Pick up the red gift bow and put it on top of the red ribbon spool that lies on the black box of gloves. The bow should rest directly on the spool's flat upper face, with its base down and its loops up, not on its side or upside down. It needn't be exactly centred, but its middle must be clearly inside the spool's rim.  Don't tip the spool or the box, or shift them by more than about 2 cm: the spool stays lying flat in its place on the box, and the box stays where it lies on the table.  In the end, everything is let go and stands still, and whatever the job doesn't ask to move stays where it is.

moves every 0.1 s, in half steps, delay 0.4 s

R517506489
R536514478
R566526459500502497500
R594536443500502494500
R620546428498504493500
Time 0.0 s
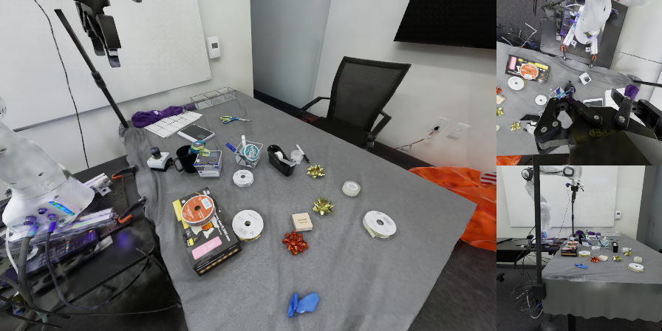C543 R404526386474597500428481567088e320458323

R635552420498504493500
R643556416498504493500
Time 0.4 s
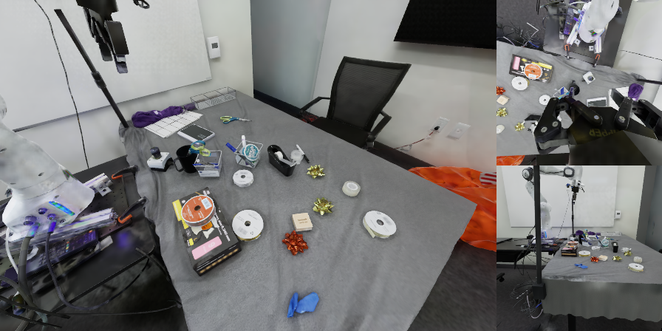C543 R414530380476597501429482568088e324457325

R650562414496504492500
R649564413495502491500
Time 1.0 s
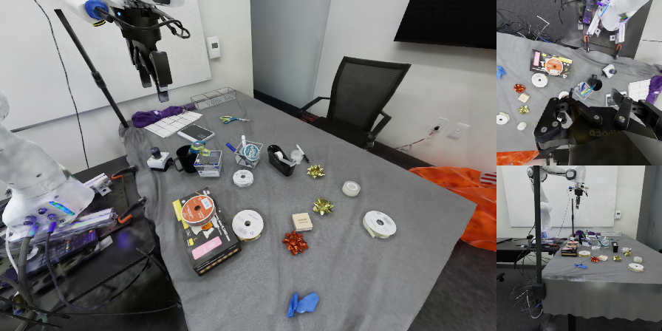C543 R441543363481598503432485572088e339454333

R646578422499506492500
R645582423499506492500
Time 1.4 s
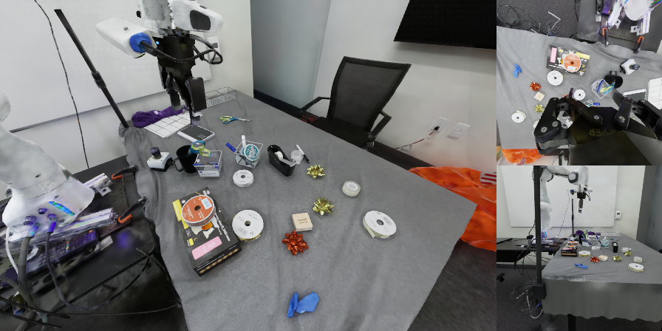C543 R461553350486599501434490574088e354454340

R645594423499504492500
R642600424499504492500
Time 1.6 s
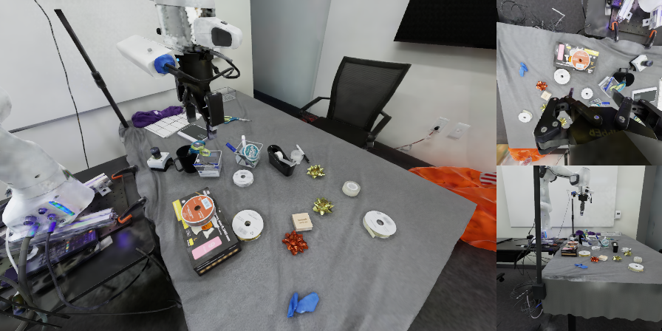C543 R472560343489599501436492576088e365457345

R641604425499504492500
R637610430499504492500
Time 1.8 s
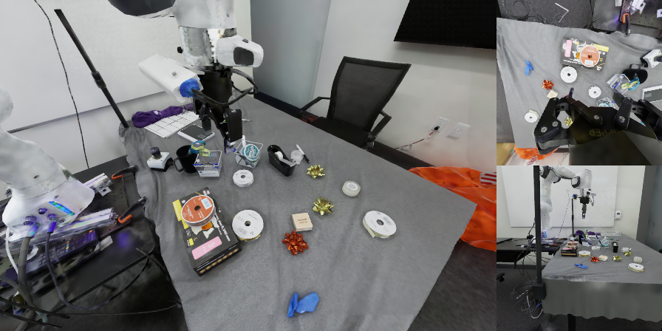C543 R479565339490600501437493577088e372460348

R635616433499504492500
R627624439499504492500
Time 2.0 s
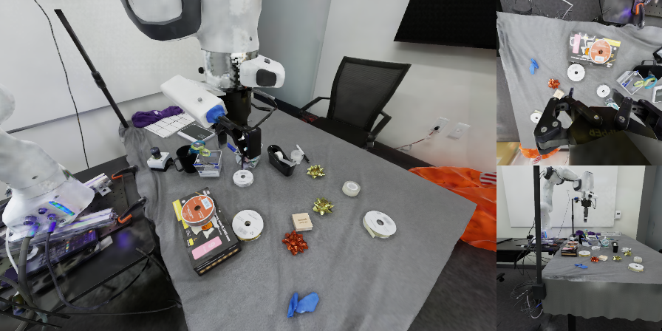C543 R488572333492600501438494578088e382464350

R621628442501502490500
R608622452502502491500
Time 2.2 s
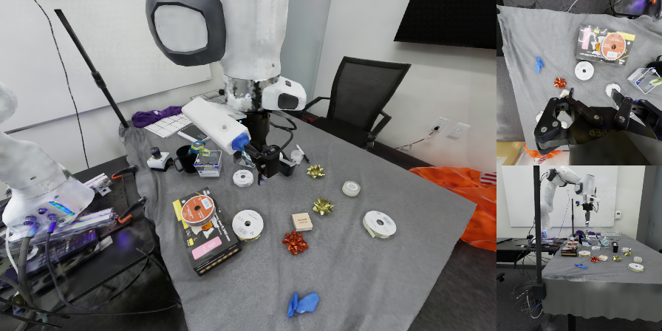C543 R499581326494600500440496580088e393473351

R594614459502500491500
R577594471502500494500
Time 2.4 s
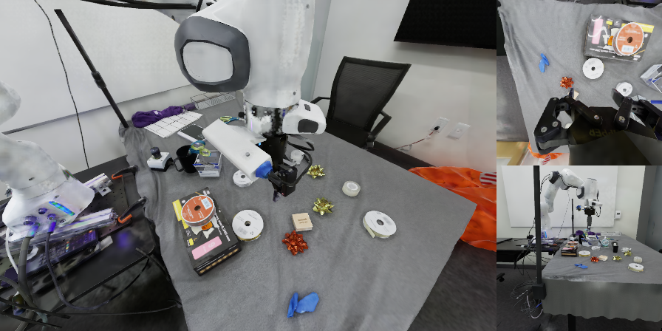C543 R507590321495600500442498581088e401481350

R565576479502498494500
R547546490502498494500
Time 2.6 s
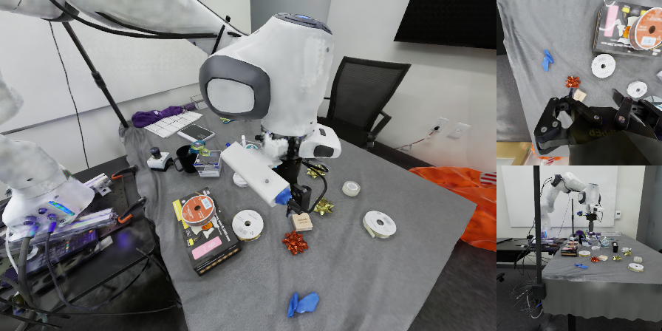C543 R512597318496600499442499582088e407487349

R535522495504498495500
R526506501504498495500
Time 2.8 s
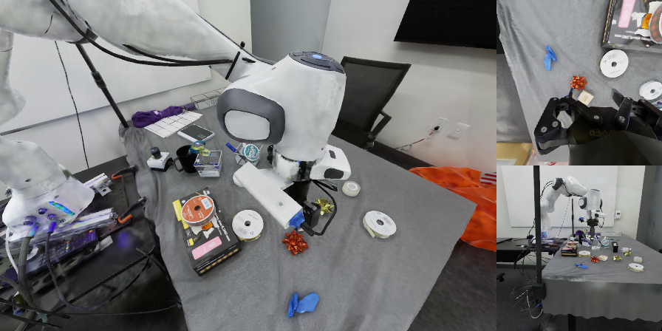C543 R518607314497600499443499582088e413497347

R519496503504498495500
R512496505505500497500
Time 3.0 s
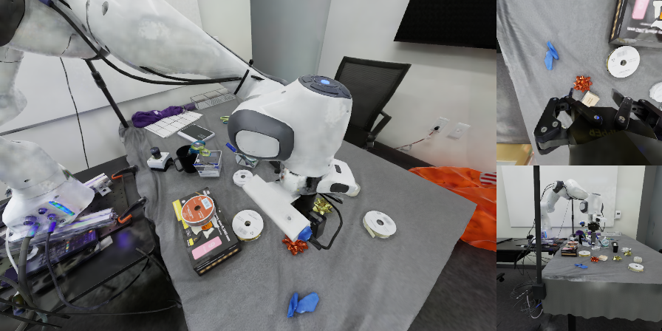C543 R520611313497600498443500582088e415501346

R507498504505500497500
R503500503
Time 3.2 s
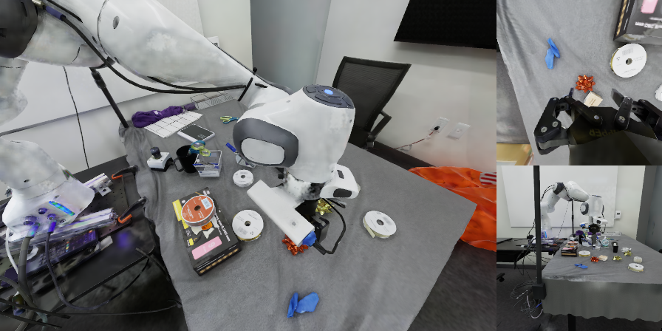C543 R523614312498600498443501582088e416504345

R502502501
hold
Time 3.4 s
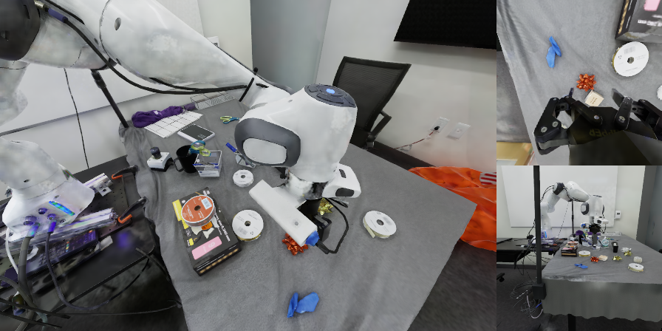C543 R523613312499600498443501582088e417504345

hold
hold
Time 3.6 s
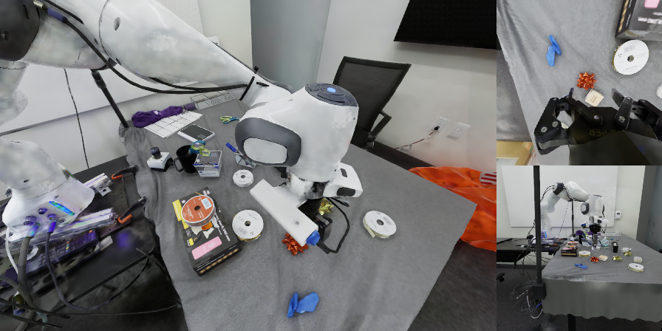C543 R524613313499600499443500582088e417504345

hold
hold
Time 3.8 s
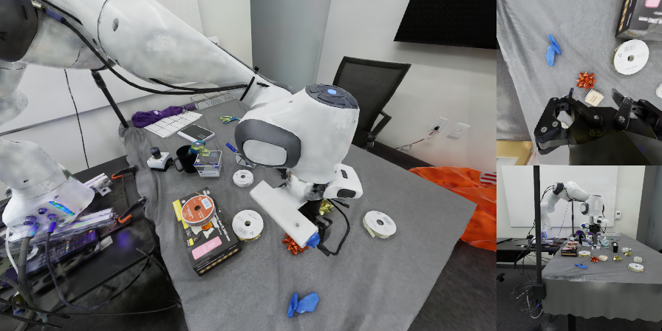C543 R524613312500600500443500582088e417504344

hold
R508516496
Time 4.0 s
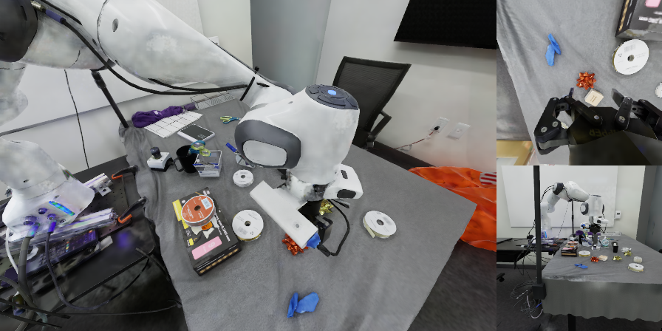C543 R524613313500600500442499582088e417505344

R514532496
R515558494
R516578493
R514586493
R512586495
R511574496
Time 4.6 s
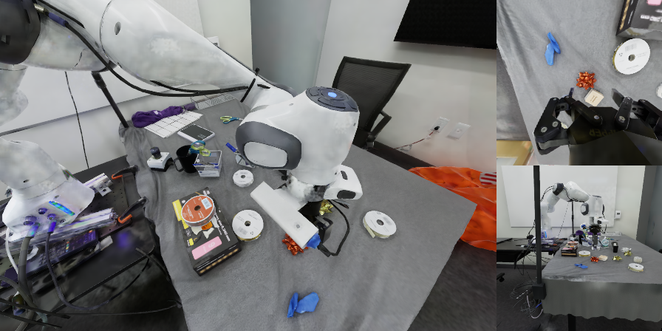C543 R525615313500600500442499582088e417506344

R510562498
R510544498
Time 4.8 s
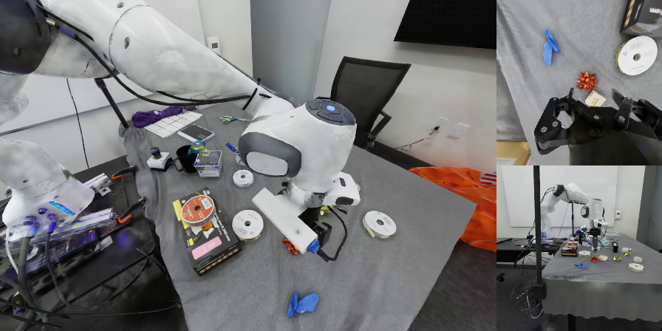C543 R525622313499600500442499582088e419510343

R510532498
R510516498500500500460
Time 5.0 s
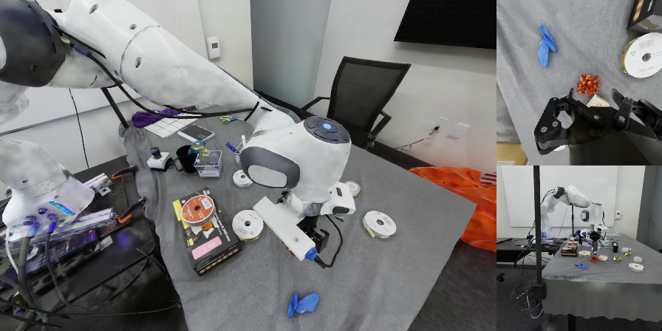C543 R525627312499600500442499582088e420514343

R507508498500500500460
R506502500500502500460
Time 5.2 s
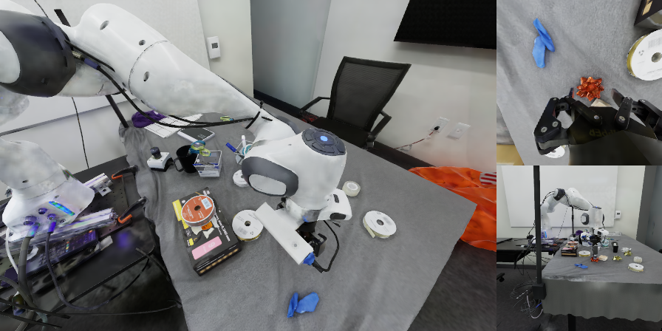C543 R525633312499600500442499582088e421517342

R503502500500502500460
R500502500500502500466
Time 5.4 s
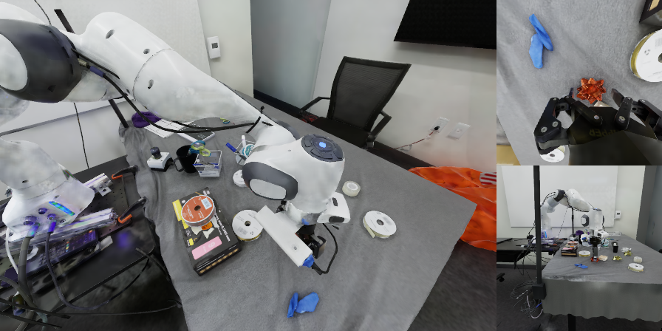C543 R526634312499600500442500581086e421519342

R500502500500502500476
R500502500500502500486
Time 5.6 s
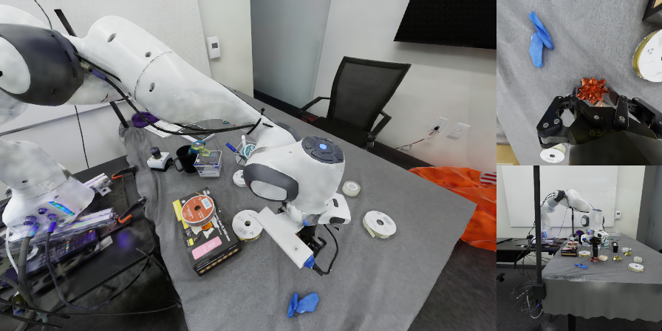C543 R526635312500600500442500581071e421520342

hold
hold
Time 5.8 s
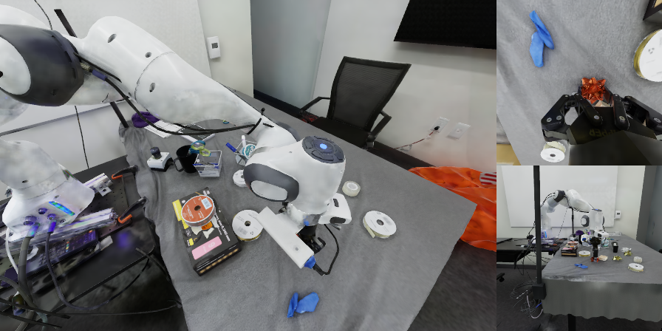C543 R526634312500600500442500581051e421520342

hold
hold
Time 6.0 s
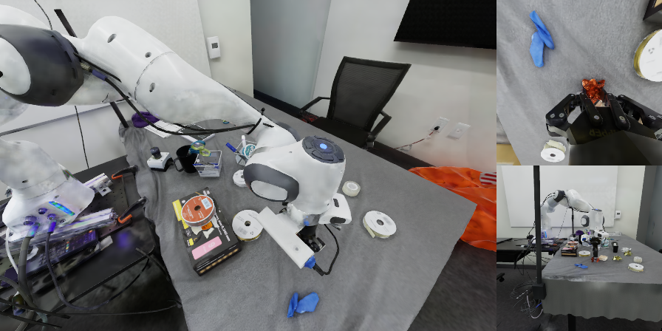C543 R526634312500600500442500581033e421520342

hold
hold
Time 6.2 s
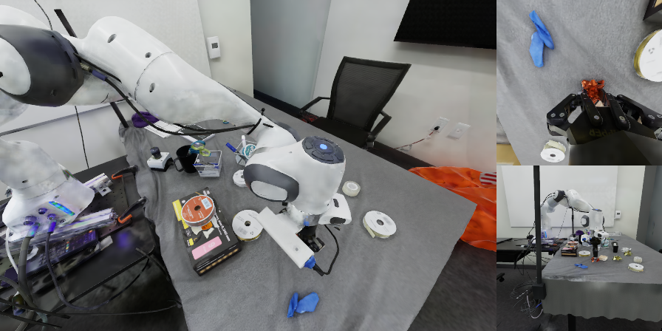C543 R526635312500600500442500581033e421520342

hold
hold
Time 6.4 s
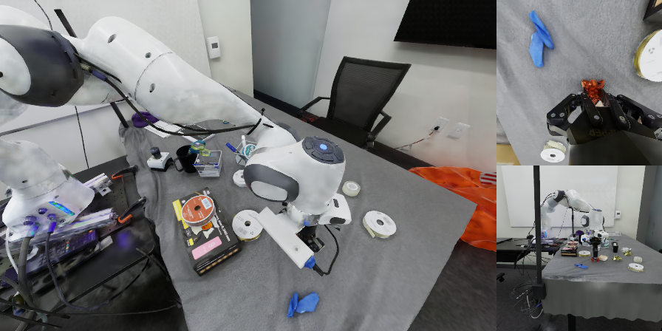C543 R526635312500600500442500582033e421520342

hold
hold
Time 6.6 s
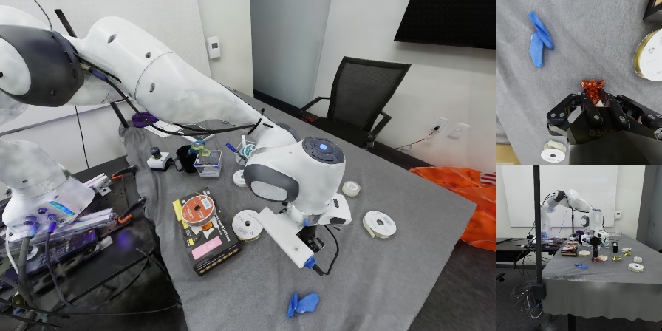C543 R526635312500600500443500582033e421520342

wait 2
R500482500
R500462500
R498432499
R494404498
R483370499
R467346501500500506500
